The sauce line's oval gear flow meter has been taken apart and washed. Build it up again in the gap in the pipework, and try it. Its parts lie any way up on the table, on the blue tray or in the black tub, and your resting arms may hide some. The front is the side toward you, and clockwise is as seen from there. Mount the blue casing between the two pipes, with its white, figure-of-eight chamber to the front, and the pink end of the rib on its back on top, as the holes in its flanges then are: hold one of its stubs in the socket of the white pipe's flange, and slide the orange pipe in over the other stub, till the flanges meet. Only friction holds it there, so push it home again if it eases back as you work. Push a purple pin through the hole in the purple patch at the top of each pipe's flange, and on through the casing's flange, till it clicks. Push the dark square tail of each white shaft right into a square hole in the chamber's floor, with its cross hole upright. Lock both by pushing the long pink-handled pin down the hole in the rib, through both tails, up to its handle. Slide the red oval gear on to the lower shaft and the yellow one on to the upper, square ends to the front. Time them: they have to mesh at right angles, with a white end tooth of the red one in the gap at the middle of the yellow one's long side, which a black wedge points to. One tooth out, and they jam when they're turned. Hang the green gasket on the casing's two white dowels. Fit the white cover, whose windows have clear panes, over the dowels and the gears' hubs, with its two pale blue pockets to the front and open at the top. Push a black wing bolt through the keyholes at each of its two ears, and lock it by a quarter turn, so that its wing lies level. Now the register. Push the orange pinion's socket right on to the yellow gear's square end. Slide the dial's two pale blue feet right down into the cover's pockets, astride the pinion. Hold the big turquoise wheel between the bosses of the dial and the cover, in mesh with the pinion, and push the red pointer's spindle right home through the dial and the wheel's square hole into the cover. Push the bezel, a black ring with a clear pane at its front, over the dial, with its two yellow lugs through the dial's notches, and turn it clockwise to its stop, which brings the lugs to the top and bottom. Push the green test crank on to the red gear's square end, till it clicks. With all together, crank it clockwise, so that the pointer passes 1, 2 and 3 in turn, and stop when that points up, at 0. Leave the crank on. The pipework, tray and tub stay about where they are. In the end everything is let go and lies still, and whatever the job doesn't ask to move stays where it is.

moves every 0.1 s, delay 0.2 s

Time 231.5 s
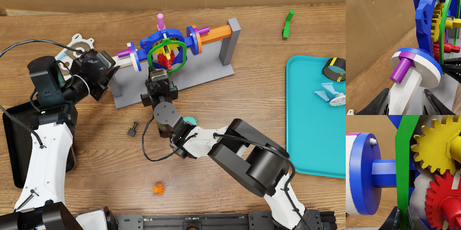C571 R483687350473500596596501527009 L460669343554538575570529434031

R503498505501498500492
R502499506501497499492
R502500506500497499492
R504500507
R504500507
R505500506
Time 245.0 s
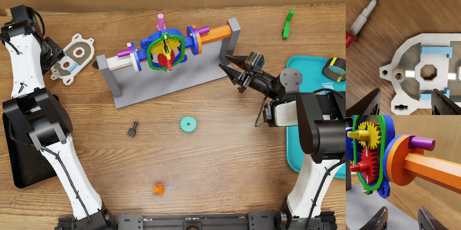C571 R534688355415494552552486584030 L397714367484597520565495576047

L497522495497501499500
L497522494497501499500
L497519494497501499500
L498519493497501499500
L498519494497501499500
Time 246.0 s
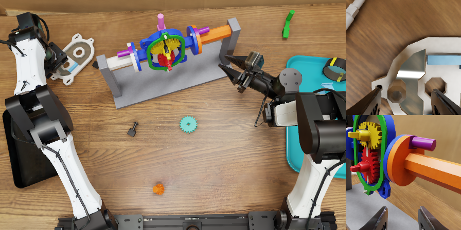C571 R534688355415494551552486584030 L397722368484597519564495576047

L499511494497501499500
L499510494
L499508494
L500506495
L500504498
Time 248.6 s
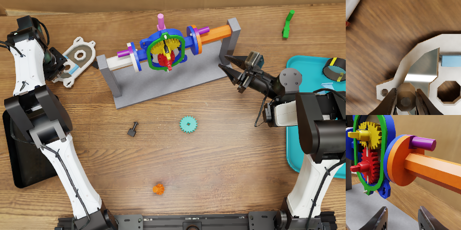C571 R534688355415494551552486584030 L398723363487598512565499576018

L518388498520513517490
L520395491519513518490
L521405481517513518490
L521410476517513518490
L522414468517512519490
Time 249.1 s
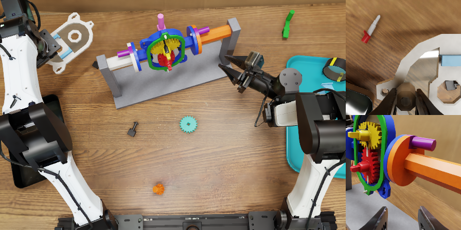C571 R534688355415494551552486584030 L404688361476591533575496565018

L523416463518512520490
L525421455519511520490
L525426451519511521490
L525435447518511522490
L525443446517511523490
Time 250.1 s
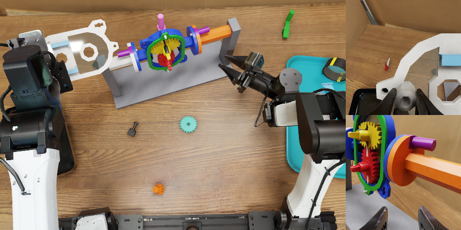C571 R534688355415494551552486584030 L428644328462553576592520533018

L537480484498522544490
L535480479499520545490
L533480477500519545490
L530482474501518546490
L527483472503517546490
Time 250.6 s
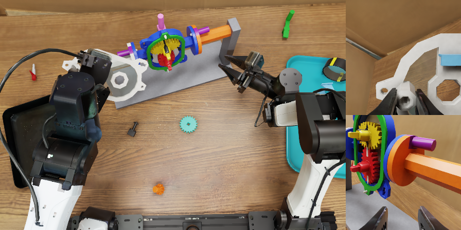C571 R534688355415494551552486584030 L449642324469539587576565497018

L525485469504515547490
L523486468504514547490
L525491481505510540490
L527494495506507533490
L535504517506504522490
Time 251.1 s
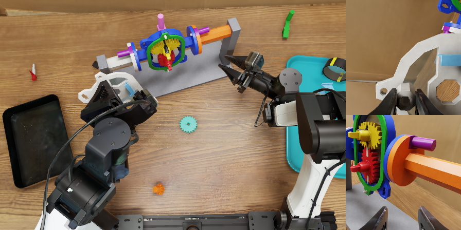C571 R534688355415494551552486584030 L466640313481521596526595484018

L542513533505502515490
L546528543504502510490
L546535543504504508490
L543540537505505506490
L542541534507506505490
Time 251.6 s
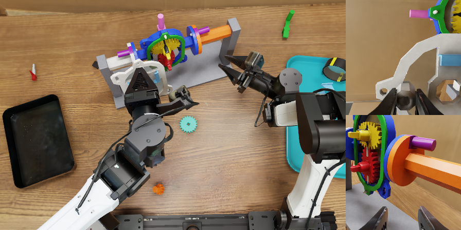C571 R534688355415494551552486584030 L482644324485508599506600492018

L533540530505506505490
L525537527503506506490
L513518521503505503490
L505504518503504501490
L501493512503502500490
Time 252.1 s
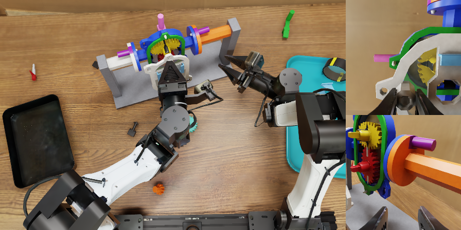C571 R534688355415494551552486584030 L498664339491500600500600500018

L502488507503502498490
L504486504504502497490
L503486504504501497490
L502486504504501497490
L502486504504501497490
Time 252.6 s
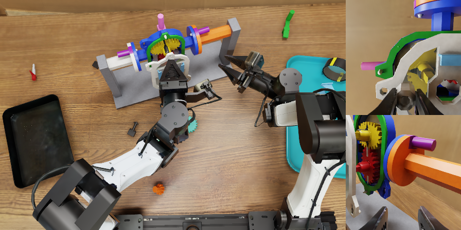C571 R534688355415494551552486584030 L498667342493501600497600499018

L502487504503501497490
L502488503503500497490
L502490502502500498490
L501494501
L500498500
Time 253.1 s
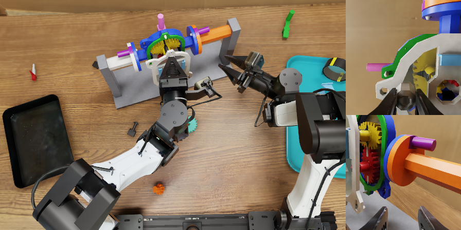C571 R534688355414494551552486584030 L498665343493498600499600501018

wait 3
L499499501
L499499503
L497499506
L497499509
L498501508
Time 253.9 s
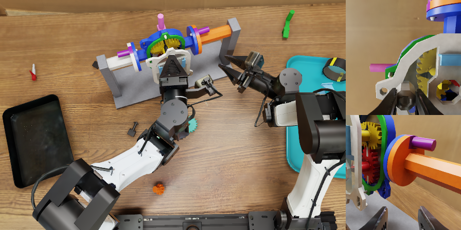C571 R534688355414494551552486584030 L498663344493498600499600502018

L500503508
L500505508500501501490
L500505509
L500505508
L500502507
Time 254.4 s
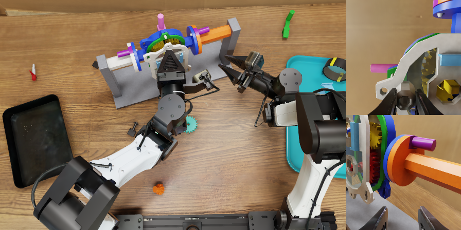C571 R534688355414494551552486584030 L497663347493497600500600503018

L501501504
L501501503
L501502502
L501502502
L501502502
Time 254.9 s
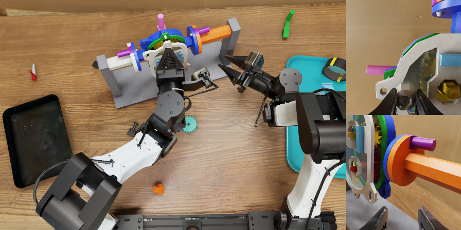C571 R534688355414494551552486584030 L496663348493497600500600503018

L501502502
hold
hold
hold
hold
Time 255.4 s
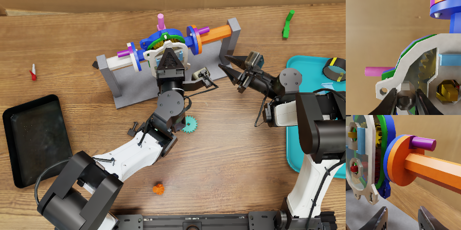C571 R534688355414494551552486584030 L496664349493497600499600503018

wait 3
L500500500500501500490
L499500501
L499499502
L499500502500502500490
L499499502
L500500502500503500490
L500500502
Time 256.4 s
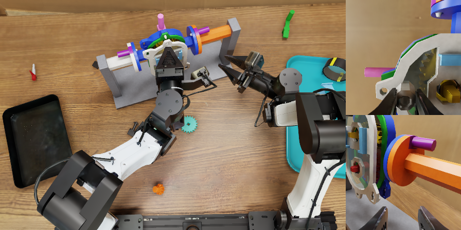C571 R534688355414494551552486584030 L496664349494497600499600503018

L500500502
L500500502500502500490
hold
L499500501
hold
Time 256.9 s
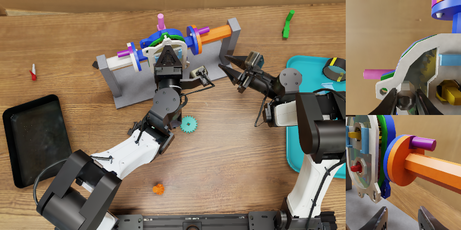C571 R534688355414494551552486584030 L496664350497497600499600503018

hold
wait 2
L499500501
L498499503
L497499505
L496498507499499500490
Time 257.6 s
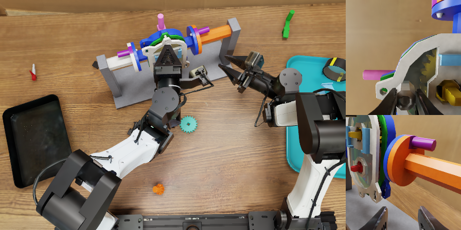C571 R534688355414494551552486584030 L496664351497497600499600503018

L497498507
L494498507500497500490
L492497507501496500490
L491497506501496500490
L491497504501496500490
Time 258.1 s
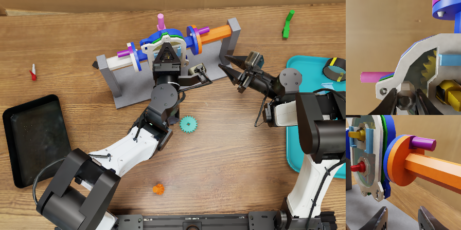C571 R534688355414494551552486584030 L495663353498498600499600502018

L491496504501496500490
L491496504501496500490
L491496504501496500490
L491496504501496500490
L491496504501496500490
L491496504501496500490
L491496504501496500490
L491496504501496500490
L492496504501496500490
L491496504501496500490
L491496504501496500490
L492496504501496500490
L491496504501496500490
L491496504501496500490
L498498501500499500514
L504500498500501500507
L505500497
L507503496
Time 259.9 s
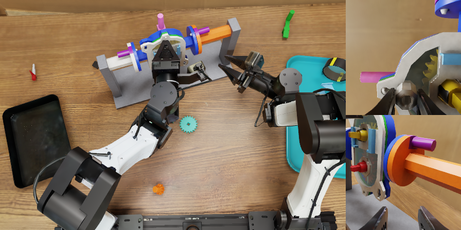C571 R534688355414494551552486584030 L494663354497497600499600503024

L506504492
L506504489
L506504480
L505505472
L504505458
L503505450
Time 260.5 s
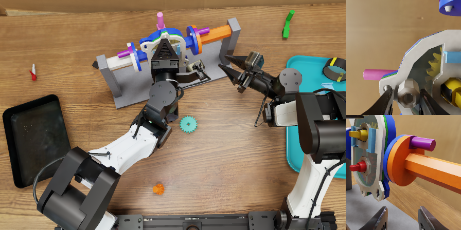C571 R534688355414494551552486584030 L494663353497497600499600503025

L498504453494502502500
L491505461491502503500
L479505469486502504525
L472507475482502503525
L467510471479502500512
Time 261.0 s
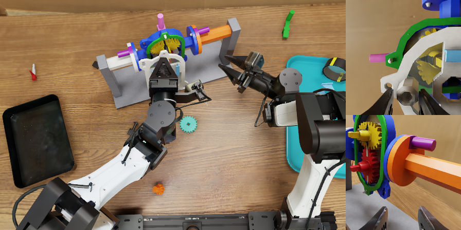C571 R534688355414494551552486584030 L492663340498505600493600495031

L466505469479502496500
L469500464480503492500
L470498463481503489500
L473503479479504486500
L477507498477505483500
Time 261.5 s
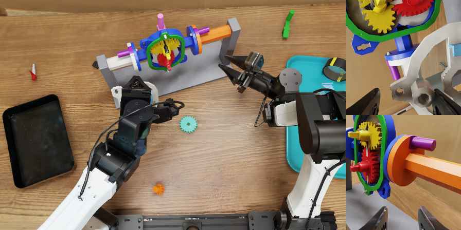C571 R534688355414494551552486584030 L473670326492541591484589458049

L477511518477506477500
L478515527476508472500
L472513527480510465500
L469507525486510461500
L463498518494509457500
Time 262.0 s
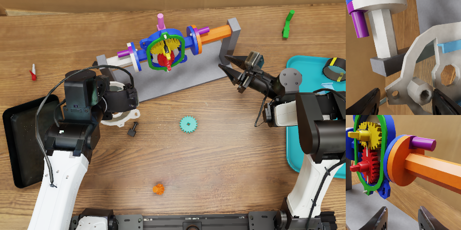C571 R534688355414494551552486584030 L451673330499570572508572431049

L462494513498508456500
L468500514503505457500
L475505520506502460500
L493526529503499462500
L504542538500495463500
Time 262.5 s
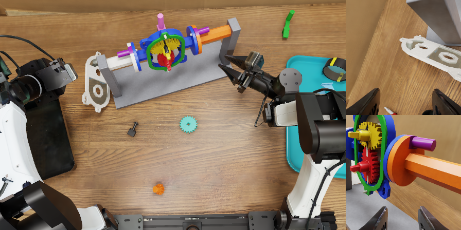C571 R534688355414494551552486584030 L423674339528568568543554428049

L514559538494492462500
L519574531488490459500
L527587521483489456500
L535592515480490454500
L538578505481493459500
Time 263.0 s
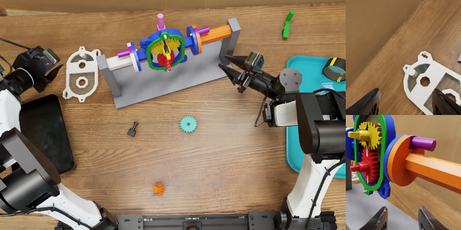C571 R534688355414494551552486584030 L412689358538548579567544440049

L537563498482495464500
L533539492486498474500
L530525490489501481500
L529518489491503487500
L528518489492504490500
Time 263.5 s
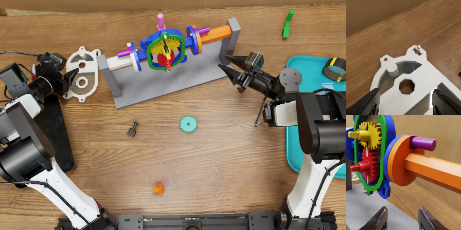C571 R534688355414494551552486584030 L415710364544542579584512447049

L527518490493504491500
L527518490493505492500
L522515491494504493500
L513510493496502496500
L506506496498501498500
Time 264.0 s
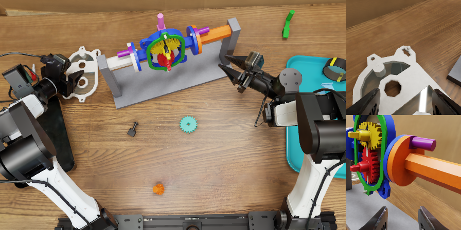C571 R534688355414494551552486584030 L420713363548542577584504445049

L502503498
hold
hold
hold
hold
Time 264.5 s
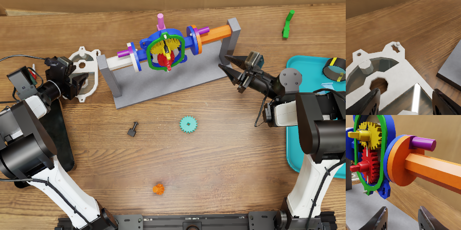C571 R534688355414494551552486584030 L422715362551543575583499444049

L497500506494497500500
L494500511489494500500
L485492522479488503509
L476484530472482507509
L472476526468478512505
L471474517466477516500
L469480504465476519500
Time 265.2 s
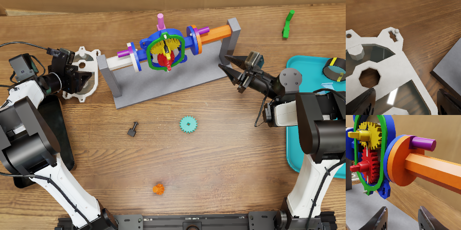C571 R534688355414494551552486584030 L424716362550559563585479452057

L466485497465476522500
L464494488465477525500
L463500484466478527500
L465500486474482525500
L468498489481486523500
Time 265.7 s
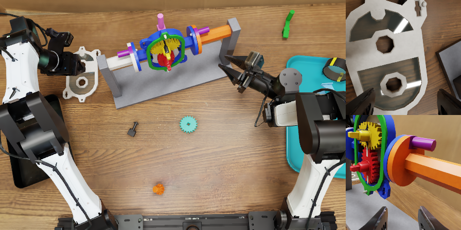C571 R534688355414494551552486584030 L419709359526594523597476489058

L474494496491491517500
L479492502498494513500
L484492504501497510500
L488492504501498508500
L489493504502498506500
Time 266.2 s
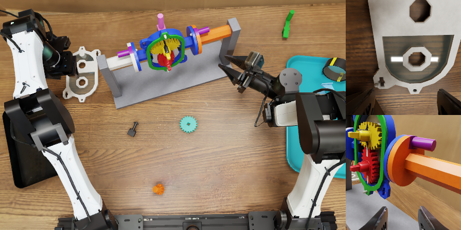C571 R534688355414494551552486584030 L414711354509600502600491505058

L490493505502499506500
L492494503502499504500
L494495503501499503500
L497497501
L498498501
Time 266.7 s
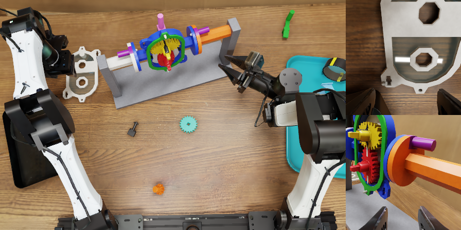C571 R534688355414494551552486584030 L412710355504600502600496506058

hold
L501502499
L500502499
L500502499
hold
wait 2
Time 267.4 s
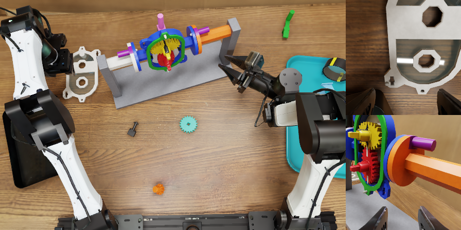C571 R534688355414494551552486584030 L411709355502600503600497506058

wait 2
L500504501501501500500
L500509502
L501521500
L502529498
L503523495
L503520495
